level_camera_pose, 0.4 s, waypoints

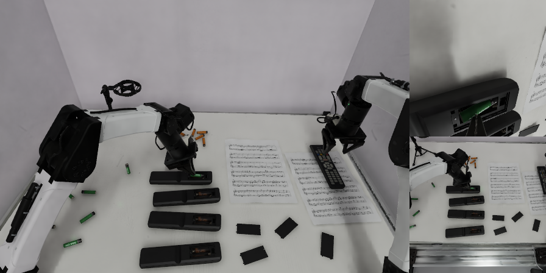R 442 577 610, 0 100 4, -100 0 -3, 62. L -29 629 556, 42 91 -5, 91 -42 -2, 0. Camera 670, 1 65 76, 100 -2 0
R611644402500600504400500497062 L493657389542591495591458498000

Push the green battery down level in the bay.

L492661389541591494591459498000
